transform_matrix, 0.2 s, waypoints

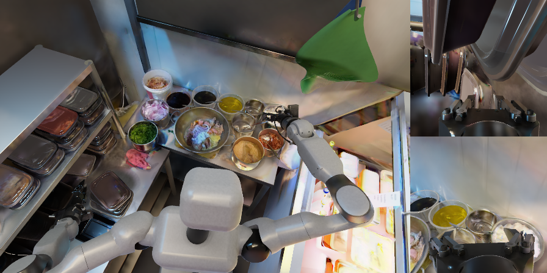R 658 -321 302, 78 22 -58, 27 -96 -1, 88. L 258 632 56, 88 22 -42, -41 -10 -91, 31. Camera -158 -19 1276, 54 2 -84, 9 -100 3
right matrix: 0.564 0.265 0.782 0.658 0.145 -0.964 0.223 -0.321 0.813 -0.013 -0.583 0.302; gripper: 0.088
left matrix: 0.240 -0.409 0.880 0.258 -0.971 -0.104 0.216 0.632 0.003 -0.907 -0.422 0.056; gripper: 0.031

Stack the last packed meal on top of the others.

left matrix: 0.230 -0.407 0.884 0.286 -0.973 -0.096 0.209 0.642 0.000 -0.908 -0.418 0.049; gripper: 0.032
